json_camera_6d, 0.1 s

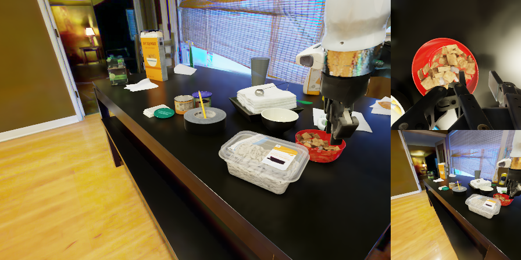R 325 10 480, 27 76 60, -21 65 -73, 35. Camera 339, -5 -89 -45
{"arm": {"position": [0.325, 0.010, 0.480], "rotation": [0.939, -0.071, -0.338, -0.213, 0.651, -0.729], "gripper": 0.035}}

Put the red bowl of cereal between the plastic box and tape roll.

{"arm": {"position": [0.321, 0.047, 0.503], "rotation": [0.937, -0.052, -0.346, -0.245, 0.610, -0.754], "gripper": 0.035}}
